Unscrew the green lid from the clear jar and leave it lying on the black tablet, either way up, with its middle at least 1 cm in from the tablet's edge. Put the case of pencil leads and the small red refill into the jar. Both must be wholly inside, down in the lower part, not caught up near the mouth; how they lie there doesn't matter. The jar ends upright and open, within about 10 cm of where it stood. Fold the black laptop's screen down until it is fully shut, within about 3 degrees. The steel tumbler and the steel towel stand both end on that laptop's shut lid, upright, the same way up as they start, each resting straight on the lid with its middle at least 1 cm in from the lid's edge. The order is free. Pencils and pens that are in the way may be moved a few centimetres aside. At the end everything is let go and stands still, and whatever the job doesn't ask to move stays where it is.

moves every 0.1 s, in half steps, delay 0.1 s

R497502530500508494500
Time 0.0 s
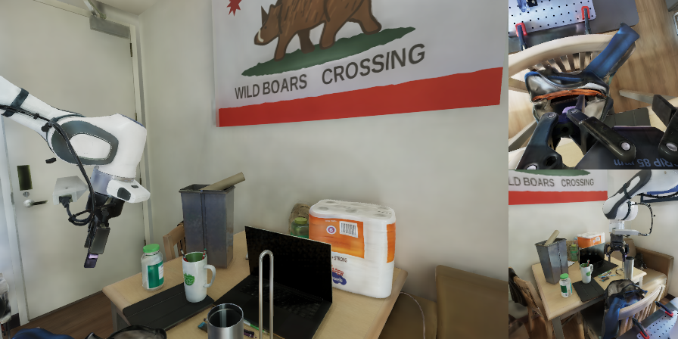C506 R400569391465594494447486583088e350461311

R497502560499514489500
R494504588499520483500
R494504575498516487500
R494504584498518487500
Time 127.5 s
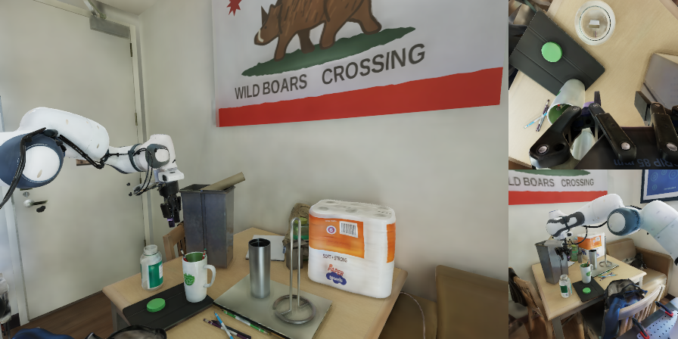C506 R420581489511599499508500600050e374506377

hold
hold
hold
hold
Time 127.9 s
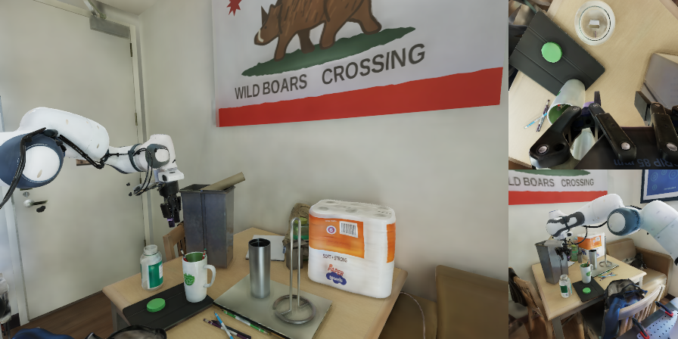C506 R420581489511599499508500600050e374506377

hold
hold
hold
hold
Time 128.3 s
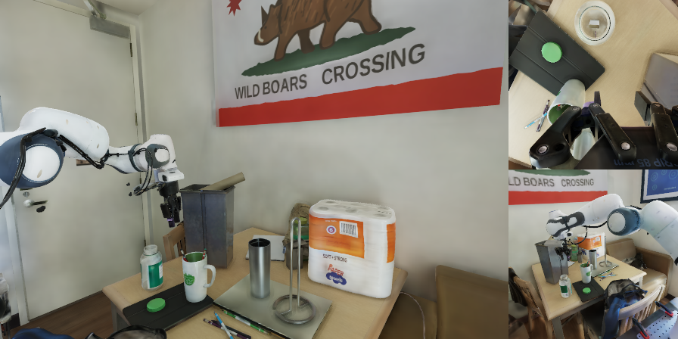C506 R420581489511599499508500600050e374506377

done
